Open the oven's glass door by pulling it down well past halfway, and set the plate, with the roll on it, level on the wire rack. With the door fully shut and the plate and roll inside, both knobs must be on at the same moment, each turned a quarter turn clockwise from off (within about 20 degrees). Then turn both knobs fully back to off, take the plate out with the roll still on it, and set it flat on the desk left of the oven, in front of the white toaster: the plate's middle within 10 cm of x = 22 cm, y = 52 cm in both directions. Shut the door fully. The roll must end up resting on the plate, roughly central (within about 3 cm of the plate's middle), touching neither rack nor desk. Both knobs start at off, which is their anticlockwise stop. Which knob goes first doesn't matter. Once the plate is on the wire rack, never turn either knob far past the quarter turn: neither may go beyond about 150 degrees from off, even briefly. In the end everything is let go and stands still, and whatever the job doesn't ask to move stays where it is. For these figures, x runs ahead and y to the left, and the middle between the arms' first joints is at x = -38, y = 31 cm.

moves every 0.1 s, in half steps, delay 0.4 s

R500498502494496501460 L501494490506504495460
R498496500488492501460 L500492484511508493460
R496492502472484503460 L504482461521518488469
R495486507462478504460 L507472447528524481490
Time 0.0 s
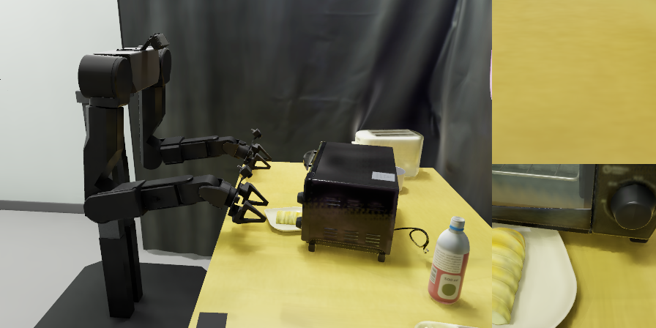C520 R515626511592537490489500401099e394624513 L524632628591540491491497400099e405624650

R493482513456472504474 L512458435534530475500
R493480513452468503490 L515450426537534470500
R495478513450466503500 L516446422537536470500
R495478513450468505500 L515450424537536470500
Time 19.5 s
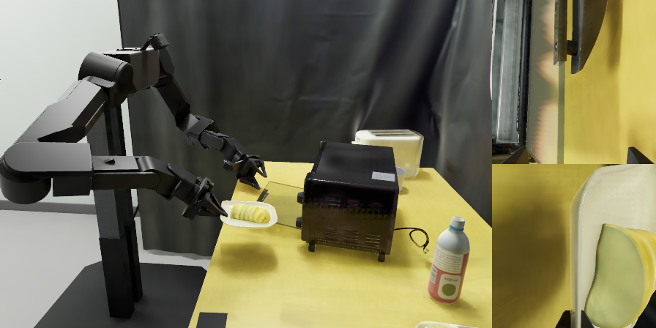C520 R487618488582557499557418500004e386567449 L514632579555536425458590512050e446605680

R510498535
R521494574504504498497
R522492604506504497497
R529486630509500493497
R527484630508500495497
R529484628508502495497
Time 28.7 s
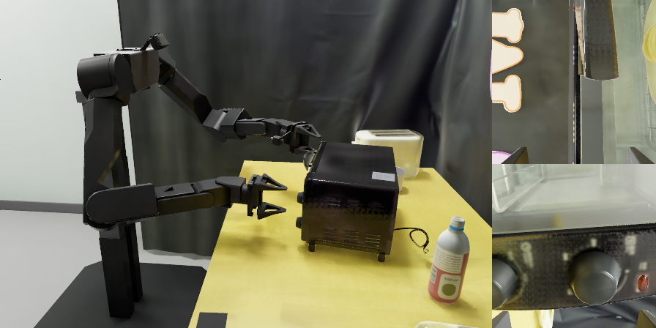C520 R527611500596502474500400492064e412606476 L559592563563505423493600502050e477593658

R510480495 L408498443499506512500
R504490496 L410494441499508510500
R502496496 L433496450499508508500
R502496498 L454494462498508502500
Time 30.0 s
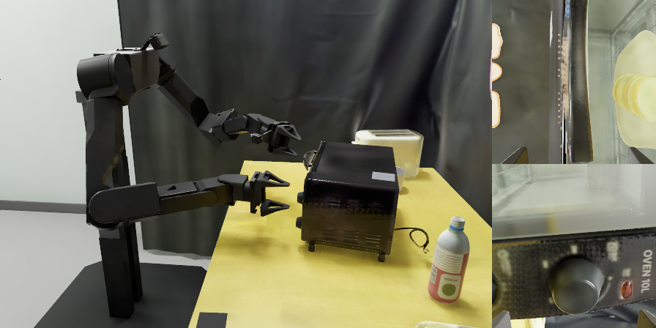C520 R529608500596499473497400493064e414606476 L541592554563516424482598506050e473598657

hold
R514500495
R525500489
R537500484
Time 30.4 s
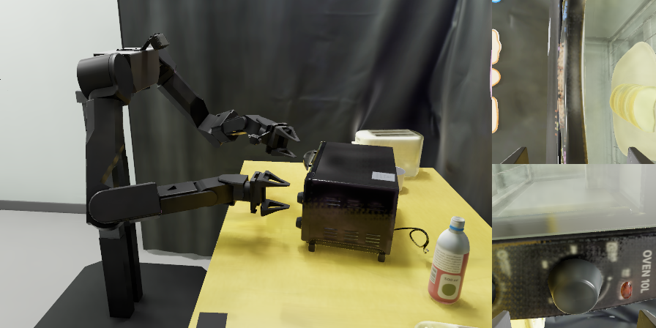C520 R529608500596499473497400493064e414606476 L540593552562516423481598506050e473598656

R541504486
R531506491504502502495
R520508494504502502495
R508510501504500502492
R502508502504500502492
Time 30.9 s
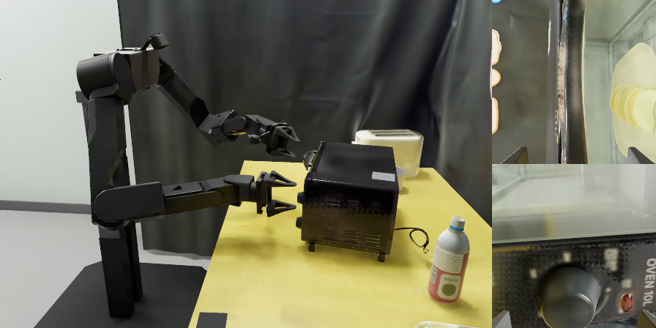C520 R534607497596498473496400495064e418605476 L539593552561516423481598506050e473598656

R501504506504498502492
R501504506504498502492
R501502506504500500492
R500502504504500500492
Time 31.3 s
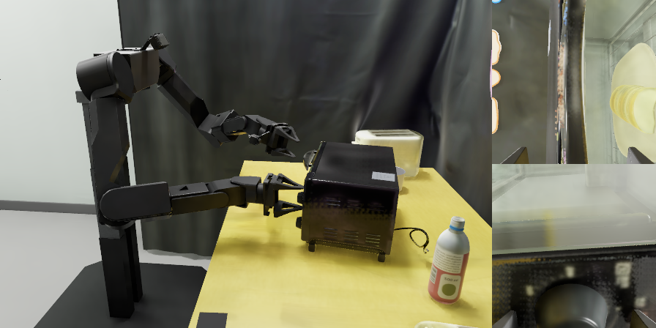C520 R538608495596498472497400495055e421605476 L539593552561516423481598506050e473598656

R501502506504498500492
R500502502502500500492
R498502502500500500492
R500502502500500500492
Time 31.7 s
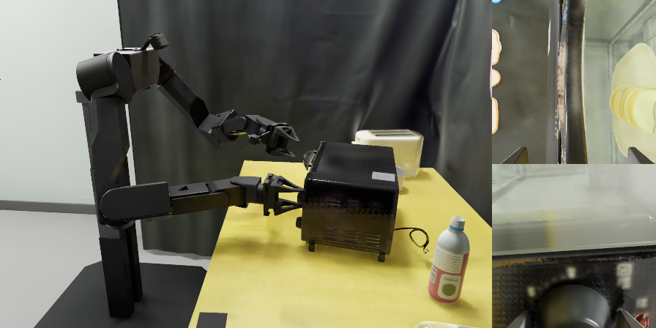C520 R538608495596498472497400494042e421605476 L539593552561516423481598506050e473598656

R500502502500500500495
R500500502500500500495
R500500500523500494506
R500500500545500487500
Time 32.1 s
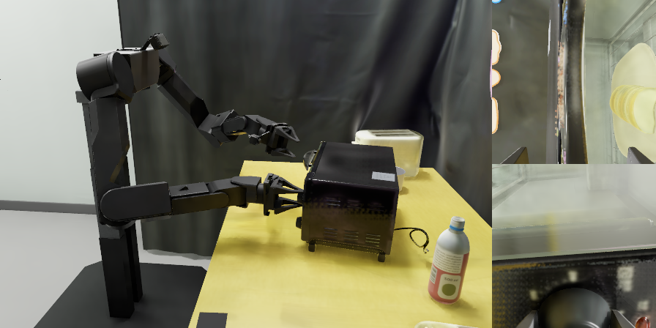C520 R538608496596499473497400493036e421605477 L539593552561516423481598506050e473598656

R498504502561500484500
R498504504570498481500
R500502502576500478500
R500502502580500478500
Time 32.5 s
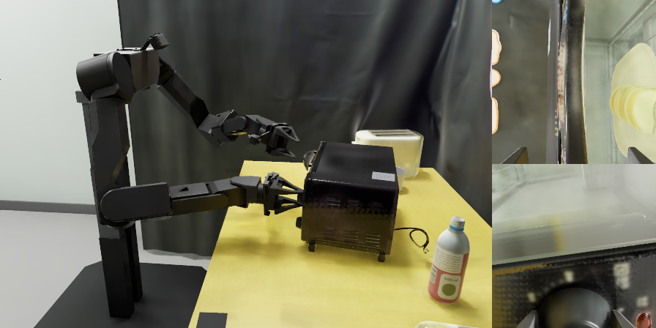C520 R538608496596499473494402482036e420606479 L539593552561516423481598506050e473598656

R500502504580500478500
R500502502580500480500
R500502502576500480500
R500500502572500479500
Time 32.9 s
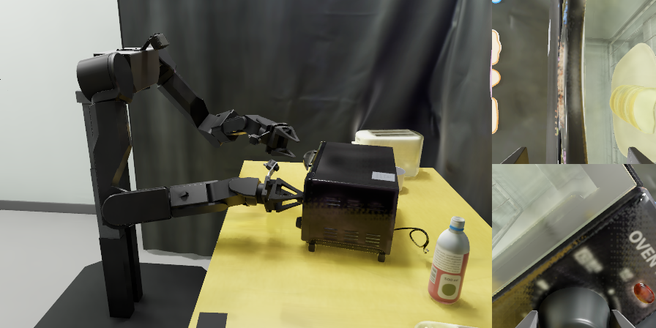C520 R538608496596499473481428433036e418613488 L539593552561516423481598506050e473598656

R500500500562500482500
R500498500553500487500
R480498502529500493529
R459500512506500497529
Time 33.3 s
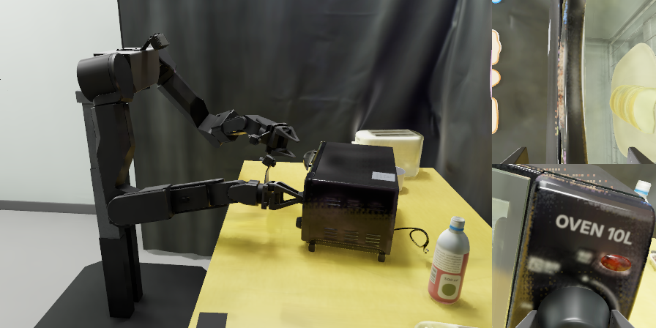C520 R538608496596499473473482405036e416620501 L539593552561516423481598506050e473598656

R453510511482500504519
R459530510469500509500
R478542504451498515500
R488554501436498520500
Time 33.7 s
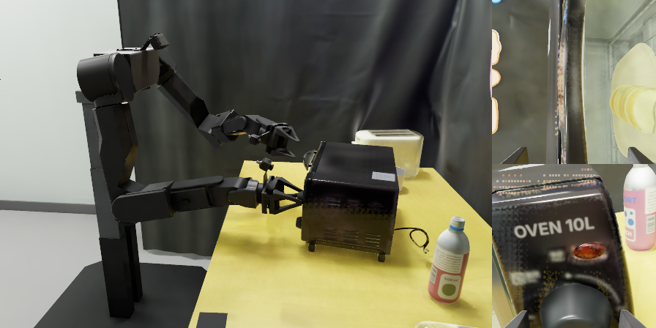C520 R537608497596499473473513405054e415622509 L539593552561516423481598506050e473598656

R491568493438500522500
R490576497444500522500
R490564497456498519500
R491554495466498518500
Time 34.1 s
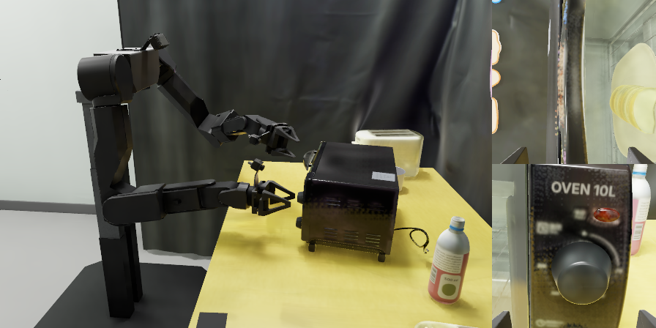C520 R531612499596497472472486405064e409623507 L539593552561516423481598506050e473598656

R491534491475500511500
R493524493487500507500
R493516495490500505500
R493510495494500503500
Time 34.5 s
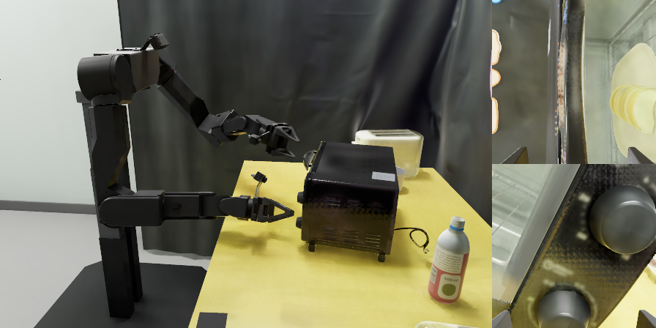C520 R531621499596497473475451417064e409621502 L539593552561516423481598506050e473598656

R493508493
R493508495
R493508495
R493508495
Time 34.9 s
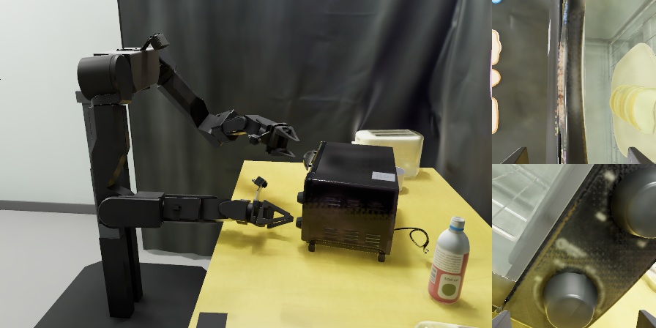C520 R531624499596498472476444421064e409621501 L539593552561516423481598506050e473598656

R493508495
R496506496
R498504498
hold
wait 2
